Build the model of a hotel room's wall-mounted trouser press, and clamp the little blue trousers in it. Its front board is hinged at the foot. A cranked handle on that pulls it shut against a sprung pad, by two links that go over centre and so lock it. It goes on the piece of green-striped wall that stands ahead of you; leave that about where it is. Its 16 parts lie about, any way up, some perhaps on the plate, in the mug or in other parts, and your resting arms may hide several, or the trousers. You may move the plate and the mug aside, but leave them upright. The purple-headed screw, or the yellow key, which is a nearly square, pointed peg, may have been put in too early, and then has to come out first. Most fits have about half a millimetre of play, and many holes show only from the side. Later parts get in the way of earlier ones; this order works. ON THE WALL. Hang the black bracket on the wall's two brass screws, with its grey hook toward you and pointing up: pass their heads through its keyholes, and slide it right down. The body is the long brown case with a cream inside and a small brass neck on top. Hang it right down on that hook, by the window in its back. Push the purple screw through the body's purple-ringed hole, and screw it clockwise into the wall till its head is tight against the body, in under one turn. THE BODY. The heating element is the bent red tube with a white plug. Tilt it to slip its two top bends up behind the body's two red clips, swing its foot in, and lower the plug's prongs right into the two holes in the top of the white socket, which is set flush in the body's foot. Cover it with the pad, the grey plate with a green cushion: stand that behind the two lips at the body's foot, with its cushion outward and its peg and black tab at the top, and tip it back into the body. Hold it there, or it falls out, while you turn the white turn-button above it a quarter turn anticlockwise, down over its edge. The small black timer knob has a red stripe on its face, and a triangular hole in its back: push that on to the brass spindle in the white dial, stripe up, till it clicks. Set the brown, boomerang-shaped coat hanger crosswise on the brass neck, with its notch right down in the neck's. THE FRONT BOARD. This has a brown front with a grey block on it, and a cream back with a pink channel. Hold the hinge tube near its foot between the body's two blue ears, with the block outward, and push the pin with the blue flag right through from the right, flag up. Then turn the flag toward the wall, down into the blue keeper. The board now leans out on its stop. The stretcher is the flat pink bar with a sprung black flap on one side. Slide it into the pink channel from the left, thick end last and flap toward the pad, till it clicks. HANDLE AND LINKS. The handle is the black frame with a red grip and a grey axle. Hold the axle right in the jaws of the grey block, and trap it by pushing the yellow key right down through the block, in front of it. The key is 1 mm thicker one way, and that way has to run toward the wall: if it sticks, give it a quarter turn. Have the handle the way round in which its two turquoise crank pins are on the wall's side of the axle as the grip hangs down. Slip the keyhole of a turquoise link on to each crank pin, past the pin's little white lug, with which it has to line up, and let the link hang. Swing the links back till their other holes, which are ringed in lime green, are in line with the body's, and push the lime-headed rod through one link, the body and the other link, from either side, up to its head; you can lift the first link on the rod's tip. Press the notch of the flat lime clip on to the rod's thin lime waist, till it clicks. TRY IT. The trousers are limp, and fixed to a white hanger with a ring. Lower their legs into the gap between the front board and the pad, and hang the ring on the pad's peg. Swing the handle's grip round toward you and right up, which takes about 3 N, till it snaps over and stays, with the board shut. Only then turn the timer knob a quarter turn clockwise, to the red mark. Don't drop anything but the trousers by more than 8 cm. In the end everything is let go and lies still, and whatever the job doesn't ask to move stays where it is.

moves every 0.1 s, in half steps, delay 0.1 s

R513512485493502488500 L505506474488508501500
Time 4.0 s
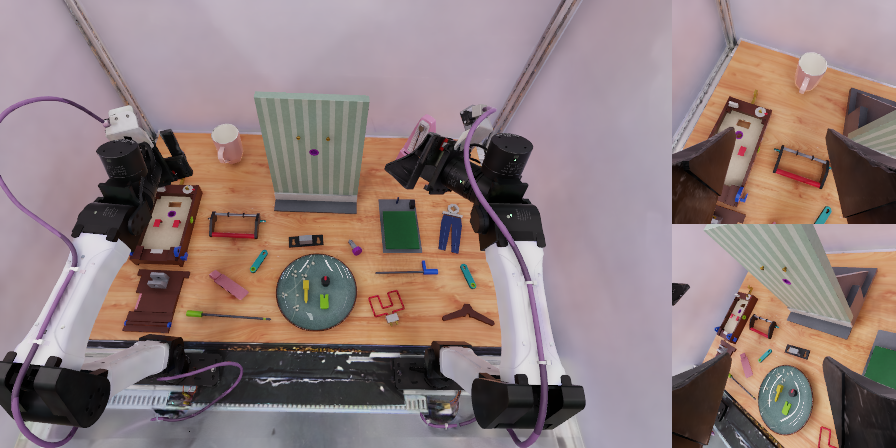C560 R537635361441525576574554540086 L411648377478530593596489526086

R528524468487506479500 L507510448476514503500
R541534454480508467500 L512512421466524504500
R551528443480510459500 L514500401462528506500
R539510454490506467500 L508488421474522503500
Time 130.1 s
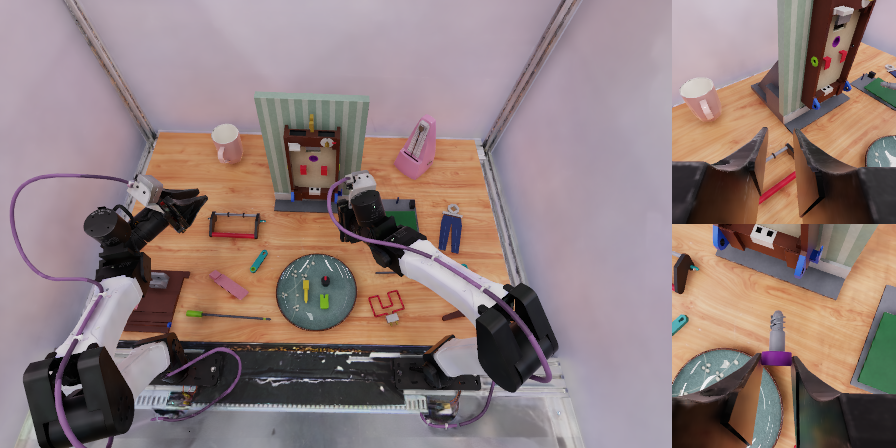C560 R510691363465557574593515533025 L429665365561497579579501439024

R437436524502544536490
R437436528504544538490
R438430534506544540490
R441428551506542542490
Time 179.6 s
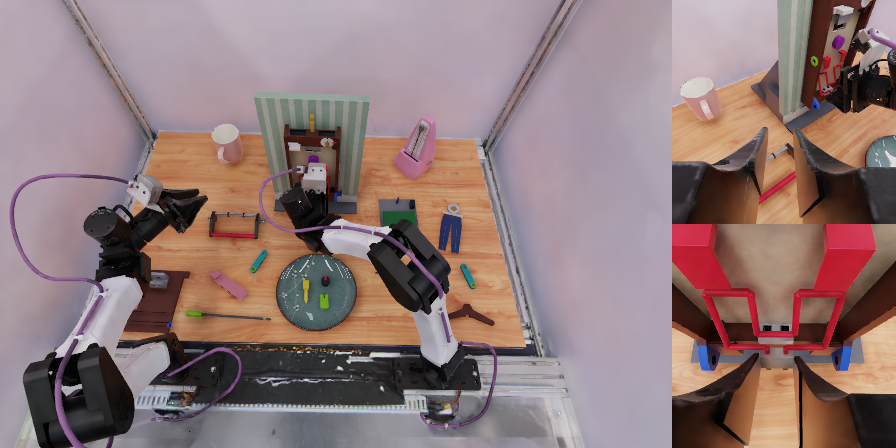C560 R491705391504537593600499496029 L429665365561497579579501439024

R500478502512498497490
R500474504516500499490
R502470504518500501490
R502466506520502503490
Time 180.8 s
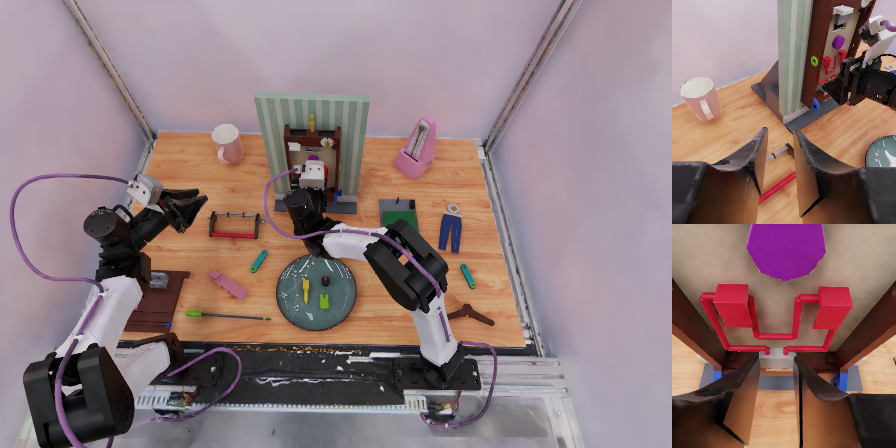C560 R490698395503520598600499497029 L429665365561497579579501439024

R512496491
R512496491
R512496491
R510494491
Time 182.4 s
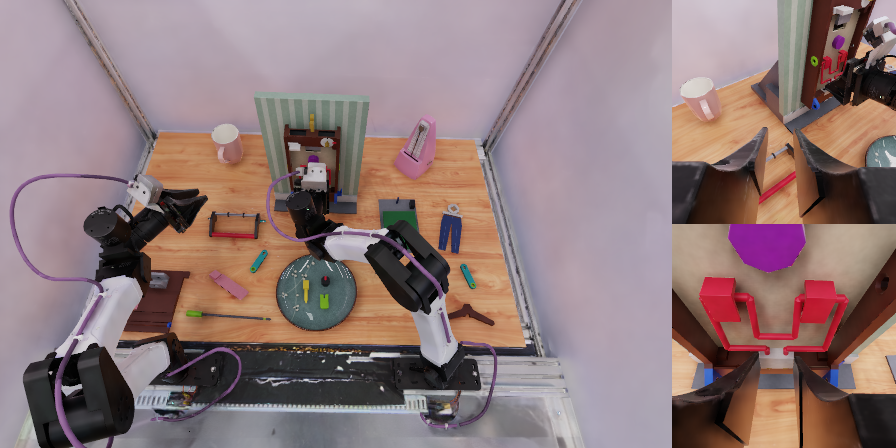C560 R492698394505519598600498496029 L429665365561497579579501439024

R496496500
R498496500
R498496500
R498496500
R498496500
R498496500
R496496504506500502490
R496496508512500501490
R499496510518500501490
R499496516522500501490
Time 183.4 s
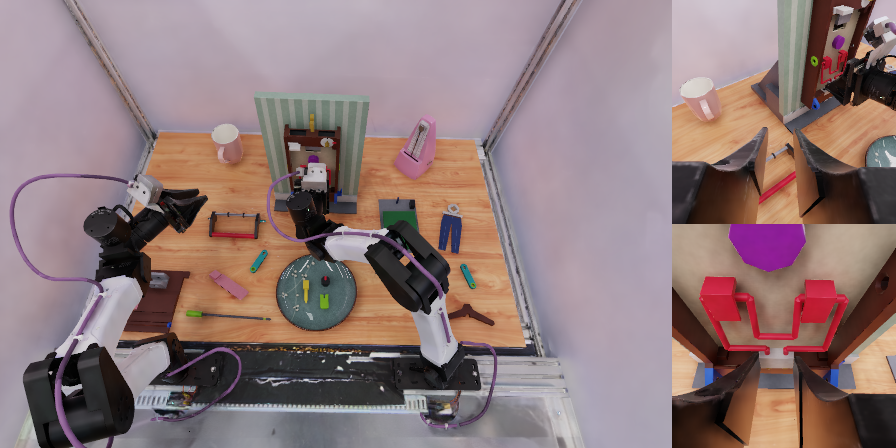C560 R492698394504518598600498496029 L429665365561497579579501439024

R499496520526502501490
R499496524528502502490
R499496522524502503490
R499496518518502501490
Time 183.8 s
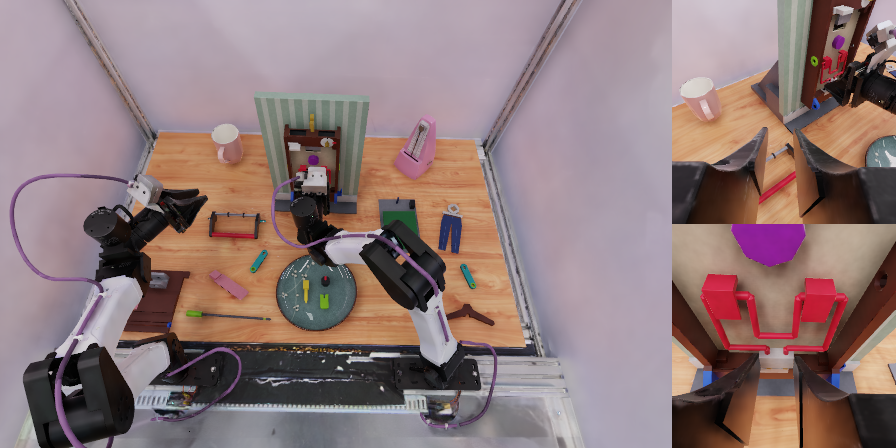C560 R492698395503511599600498497030 L429665365561497579579501439024

R501496514514502501490
R501496514510502501490
R499496514510502501490
R499496512510502503490
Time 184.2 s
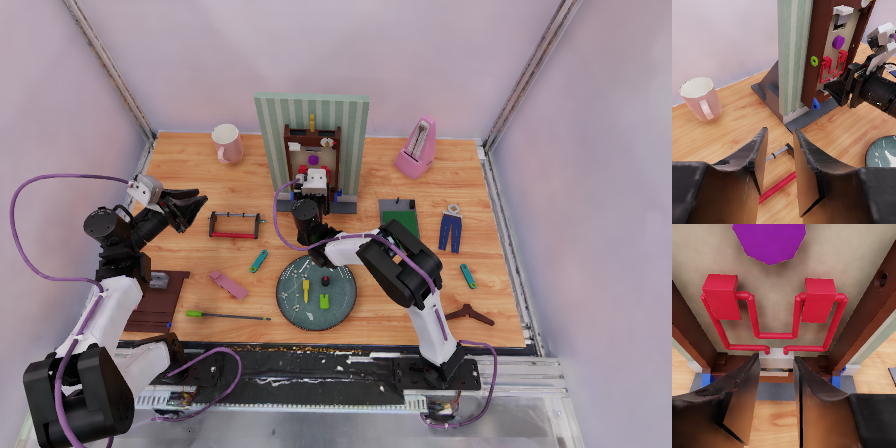C560 R492698395503508600600497497030 L429665365561497579579501439024

R499496512508502504490
R499496510506500504490
R498496508
R498496506
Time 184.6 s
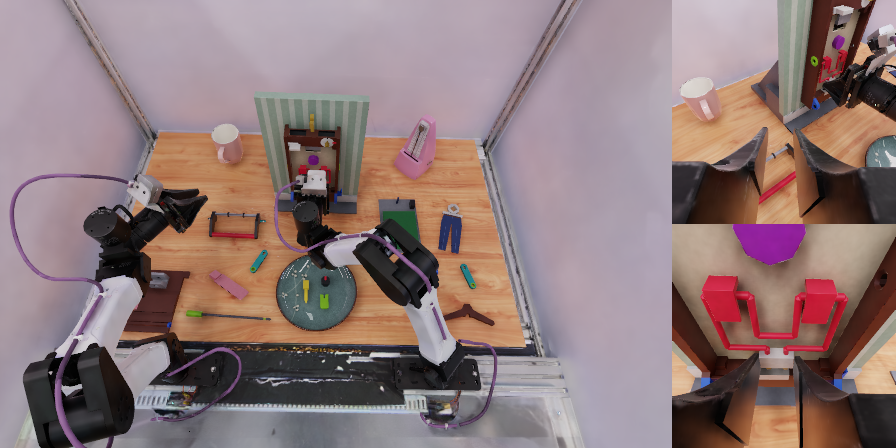C560 R492698396504504600600498496030 L429665365561497579579501439024

R496496504
R496496504
R496496502
R494496502
R496496502
R496496502
R496496502
R496496502
R496496502
R496500502502498500490
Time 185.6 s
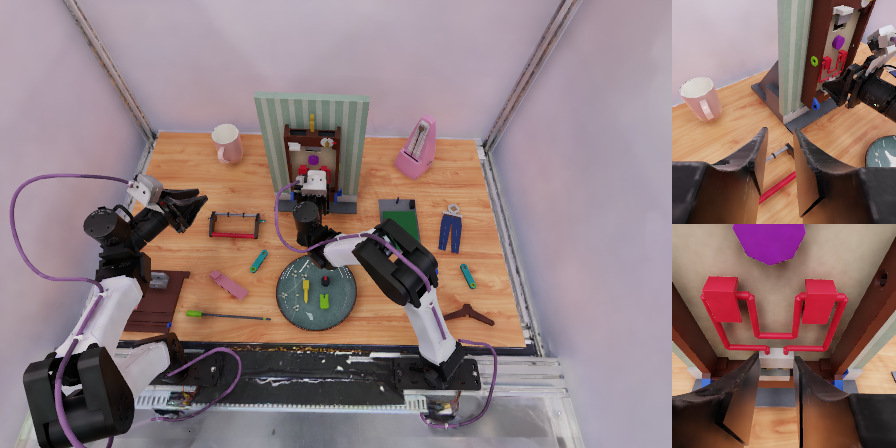C560 R492698396504504600600498496030 L429665365561497579579501439024

R496500504504498500490
R496500504
R498500504
hold
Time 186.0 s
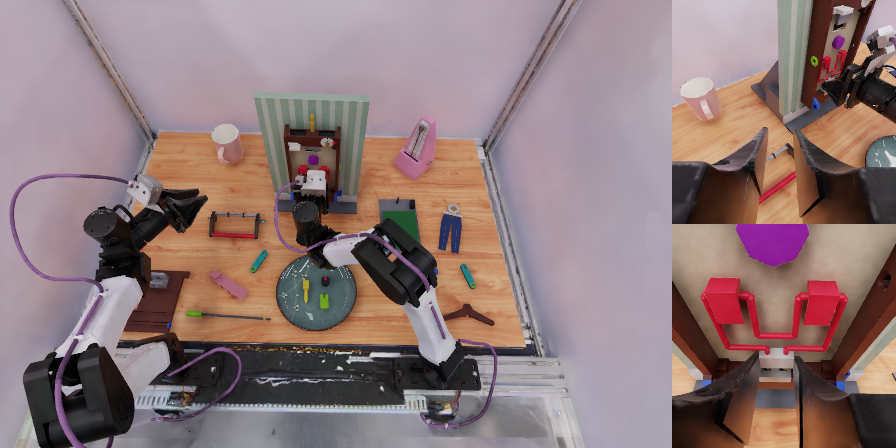C560 R492698397504503600600499496030 L429665365561497579579501439024

hold
hold
R498504500
R498508500
R500508500
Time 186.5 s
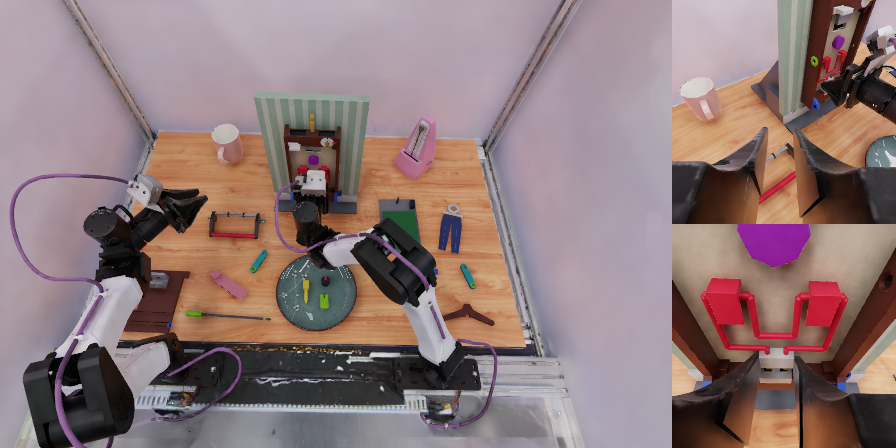C560 R491698397504503600600499496030 L429665365561497579579501439024

R500508498
R500508498
R500508498
R500508498
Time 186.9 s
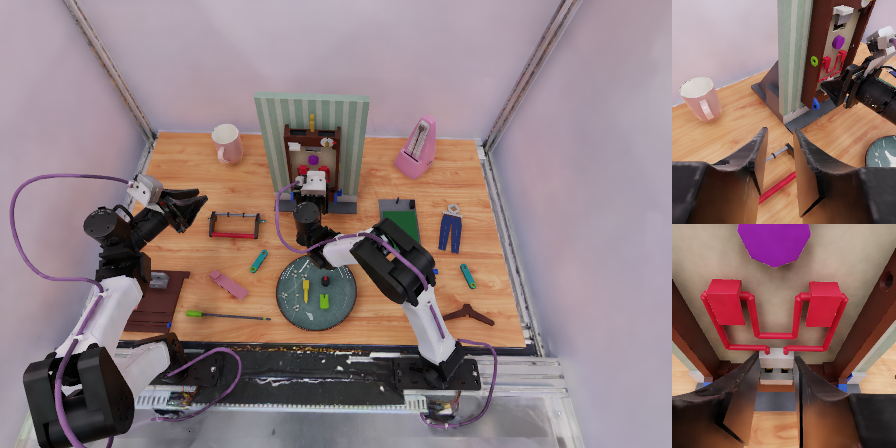C560 R491698397504502600600499496030 L429665365561497579579501439024

R500508498
R500508498
R500508498
R502508498
R502508498
R502508498
R502508498
R502508498
R502508498
R502508498
R502508498
R502508498
R502506498
R504506498
R504506498
R504506498
R502506498
R502506498
R504506498
R504506498
R504512500
R502516498496500500490
R502520500494498500490
R502524500492498500490
R502524500492498498490
R504524500492500498490
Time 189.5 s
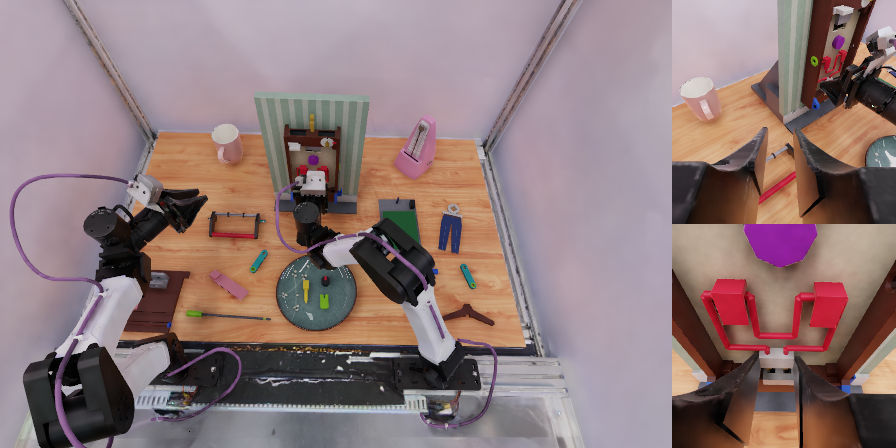C560 R490698397502502600600499498029 L429665365561497579579501439024

R506522500492500498490
R508522500494502498490
R508520500494502498490
R508520500494502498490
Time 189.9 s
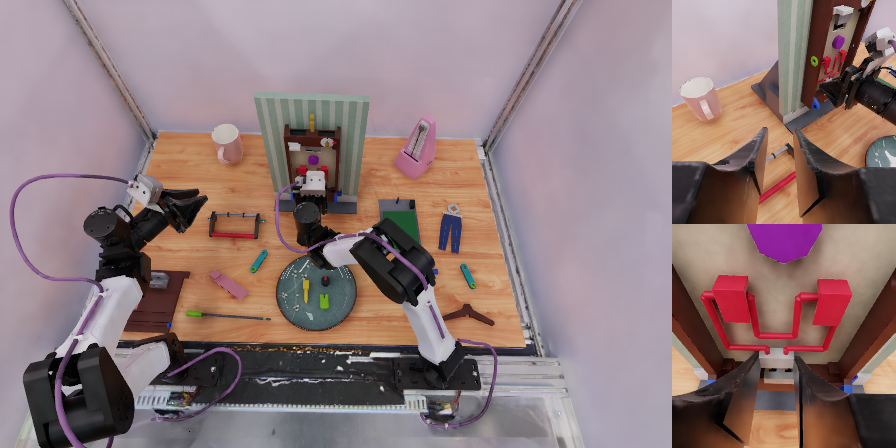C560 R490699397501502600600499499030 L429665365561497579579501439024

R508518500494502498490
R508518500494502498490
R508518500494502496490
R506510498496502496490
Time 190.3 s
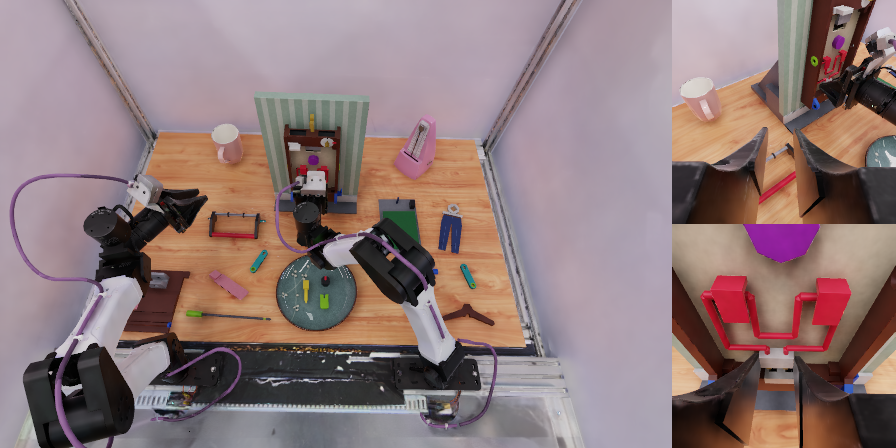C560 R490699397501502600600501499030 L429665365561497579579501439024

R504504496498502496490
R504498496500502494490
R502492494502502494490
R502492494
R502492494
R502492494
R502492494
R504492496
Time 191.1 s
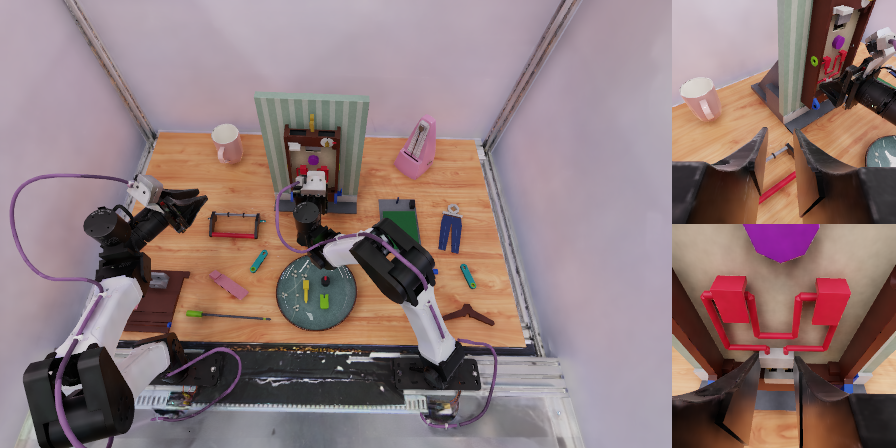C560 R490699397501502600600500499030 L429665365561497579579501439024

R504494498
R506492498
R504492498
R500490500
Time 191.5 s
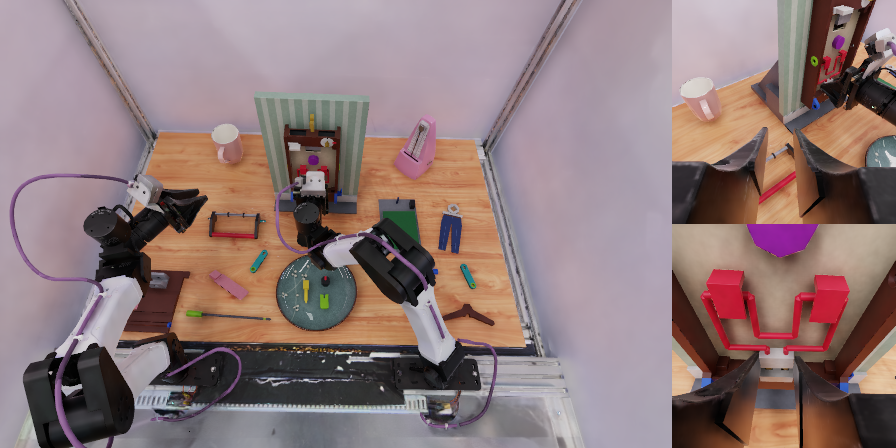C560 R491699397502503600600497498030 L429665365561497579579501439024

R500490500
R500490500
R500490500
R500490500
R500490500
R500490500
R500490500
R500490500
R500490500
R500490500
R500490500
R500492500
R496496500
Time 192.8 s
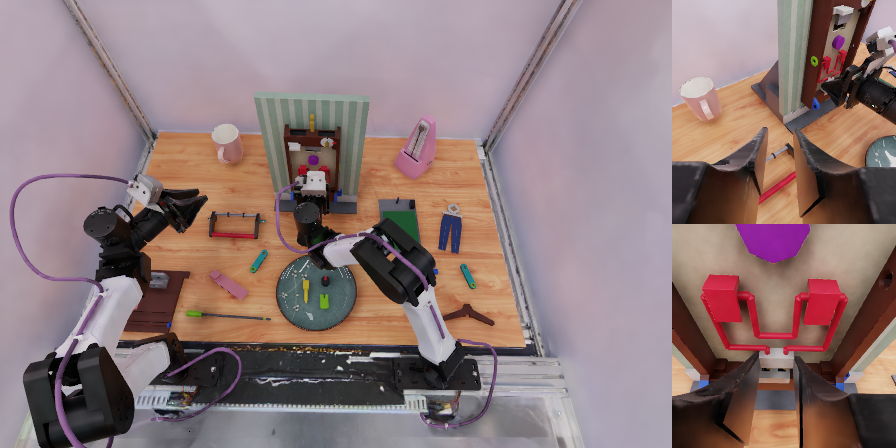C560 R492698397504502600600497496030 L429665365561497579579501439024

R492500500
R492498500
R492500500
R492500500
R494500500500498502490
R494500500
R496500500
R496500500
R496502500
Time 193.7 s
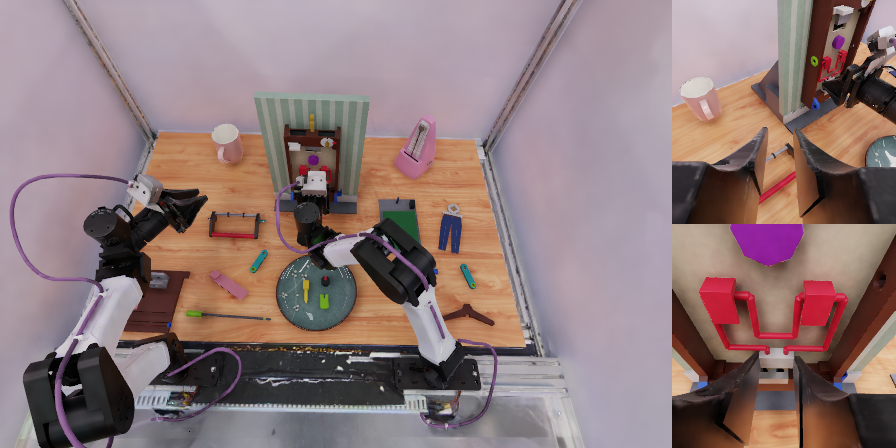C560 R492698397505502600600498495030 L429665365561497579579501439024

R496502500
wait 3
R496504500500498502490
R496506500
R496508500498498504490
R496508500
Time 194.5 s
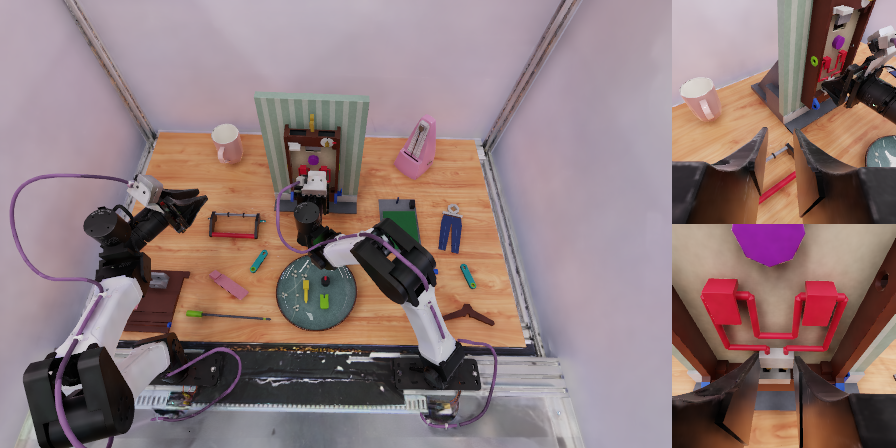C560 R492698397504502600600499496030 L429665365561497579579501439024

R496510500
R498510500
R500510500
R500510500
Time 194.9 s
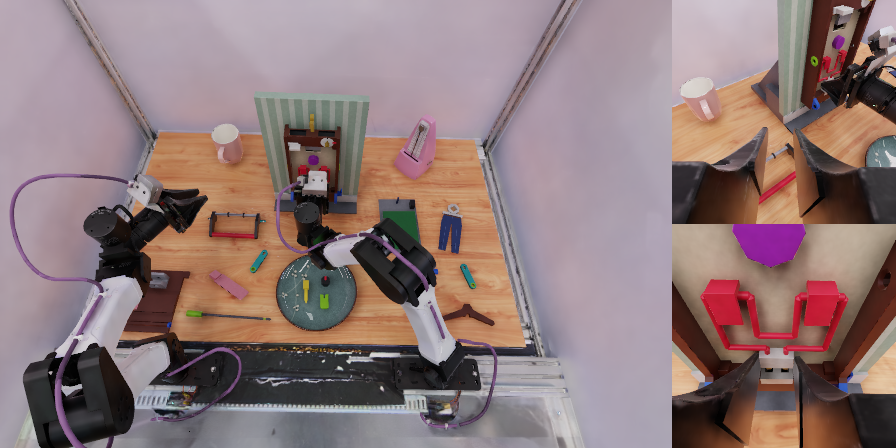C560 R491698397503502600600501497030 L429665365561497579579501439024

R500510500
R500510500
R500508500
R500508500
R500508500
R500508500
R500508500
R500508500
R500508500
R500508500
R500508500
R500506500
R500504500
hold
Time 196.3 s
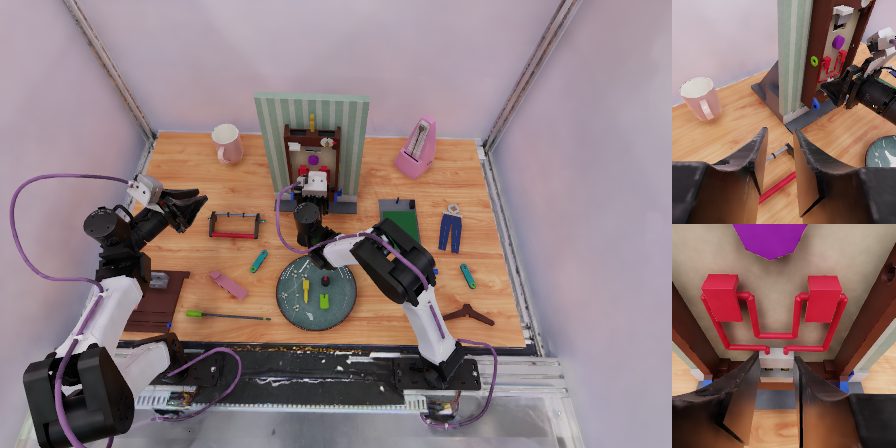C560 R491699397503503600600501497030 L429665365561497579579501439024

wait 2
R500504502
R504508504498498502490
R502512504496498502490
R504516504494498500490
R504516504494498500490
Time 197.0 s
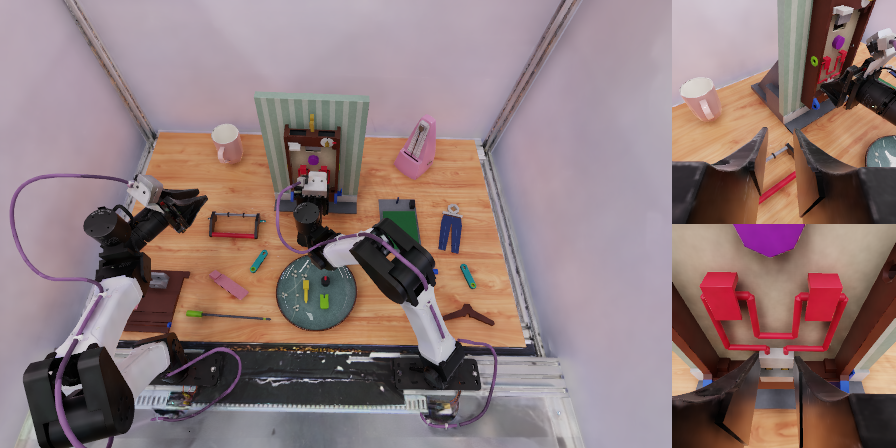C560 R491699397503503600600501497030 L429665365561497579579501439024

R504516504494498498490
R504516504494498498490
R504516504494498498490
R504514504494498496490
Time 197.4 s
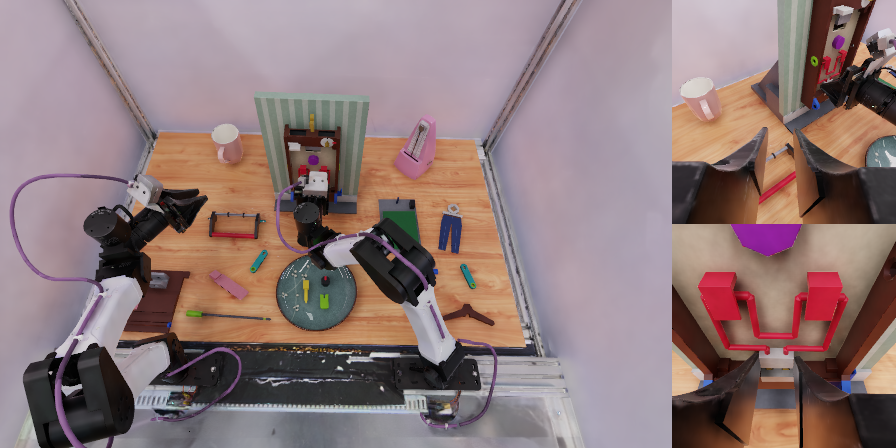C560 R491699397503503600600502497030 L429665365561497579579501439024

R504514504494498496490
R504512502
R504506502
R502504502
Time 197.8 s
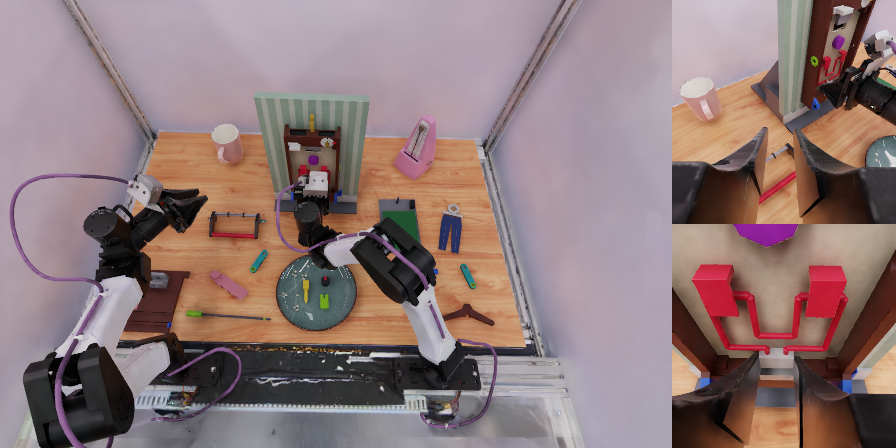C560 R491701397502505600600502498030 L429665365561497579579501439024

R502506500
R500506500
R498504500
R498502498500500500490
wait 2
R500502500500500500514
R498500500500500500513
R500500500500500500512
R504500500
R506500500
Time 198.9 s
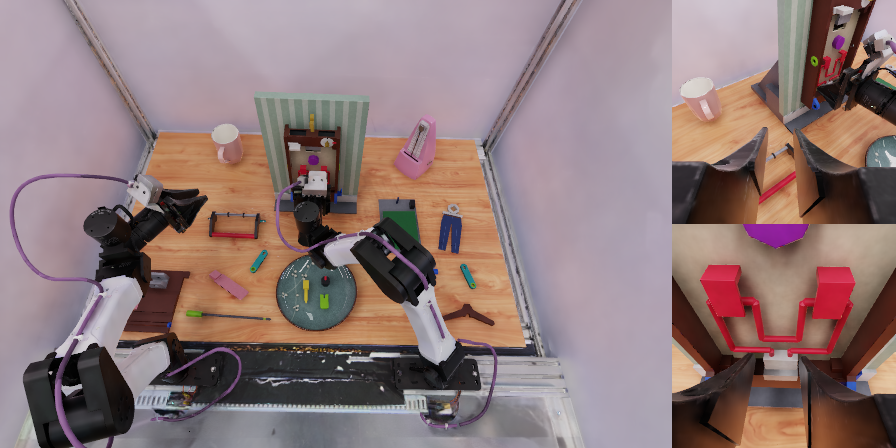C560 R490701397500505600600502500041 L429665365561497579579501439024

R508500500
R506500502
R506500500
R506500500
R506500500
R506500500
R506500500
R504500500
R504500500
R504500500
R504500500
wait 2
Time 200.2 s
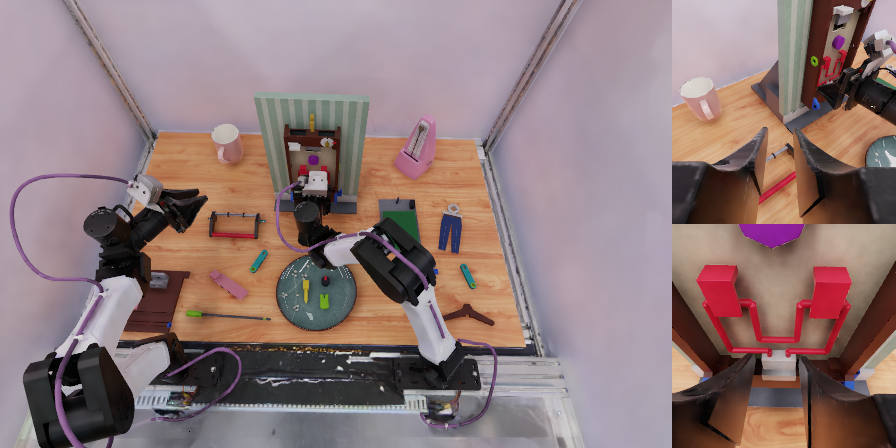C560 R491701397501505600600502499041 L429665365561497579580501439024

hold
hold
R499500482
R496500464
R495500446
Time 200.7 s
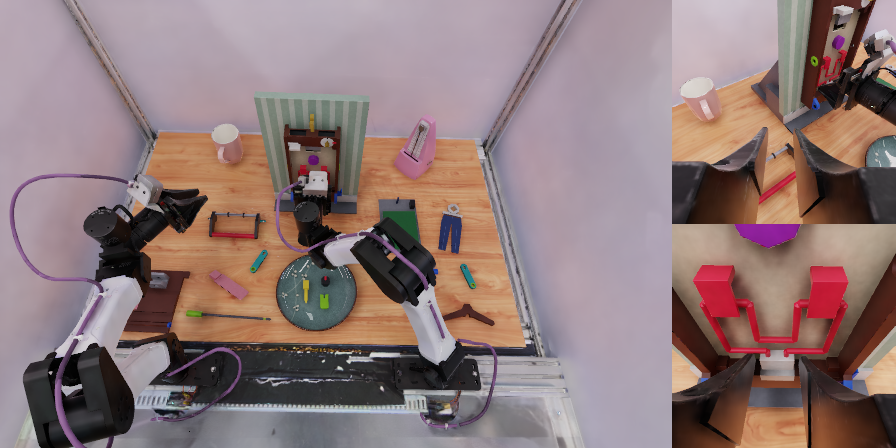C560 R491701397503505600600502497041 L429665365561497579580501439024

R492498432
R501500418496494500500
R511496411494494502500
R538474424496496508500
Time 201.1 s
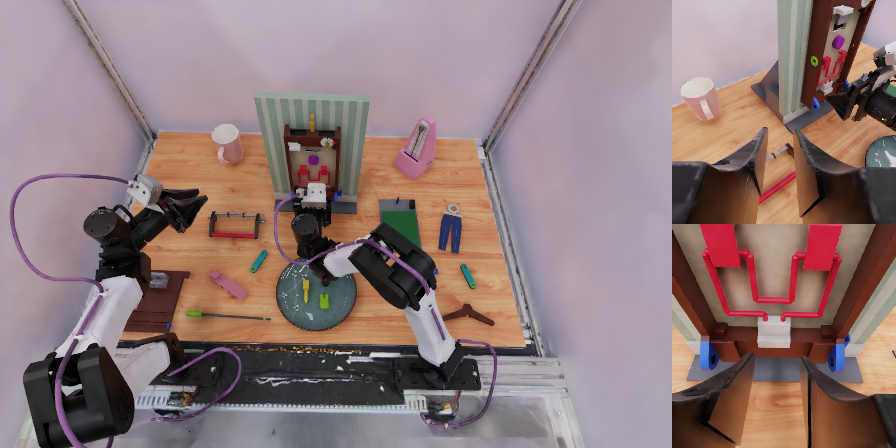C560 R492705388503509600600497497041 L429665365561497579580501439024

R555450441499498514500
R562446454499498516500
R570456468495496514500
R577470480491494513500
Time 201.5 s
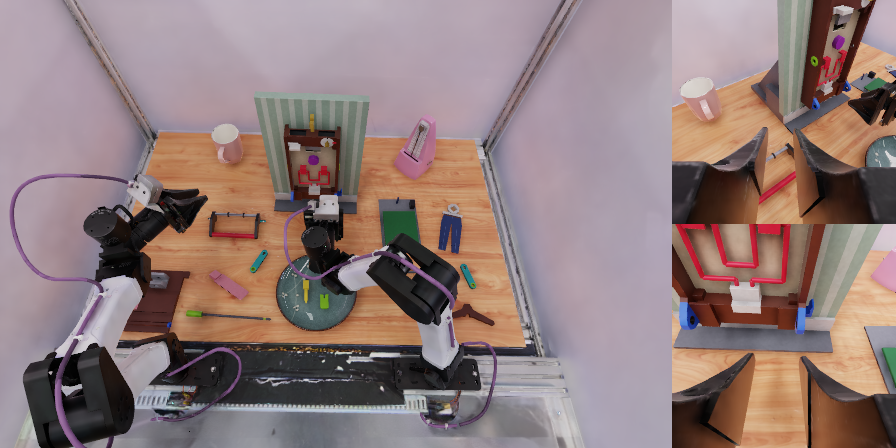C560 R501703378504513599600496497041 L429665365561497579580501439024

R584480489487494511500
R582484497486492509500
R572486498484488509500
R568490498484484509500
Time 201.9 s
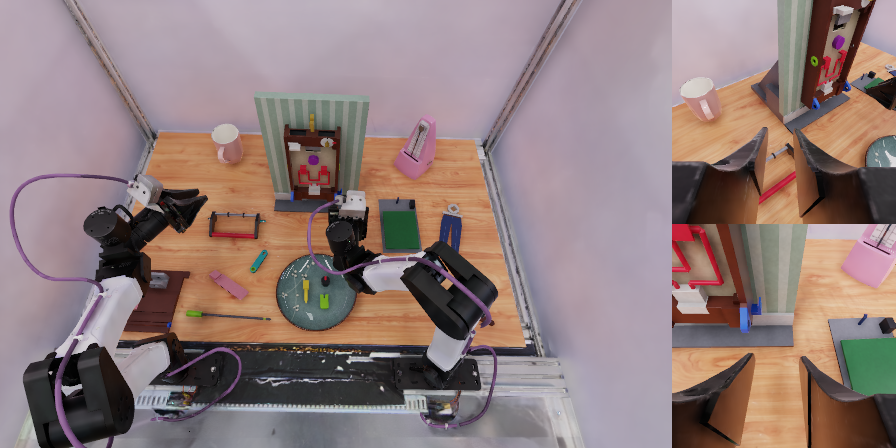C560 R517701377507520598600497493041 L429665365561497579580501439024

R568494502484484509500
R568494504484484509500
R564496504484482507500
R562498506484482507495
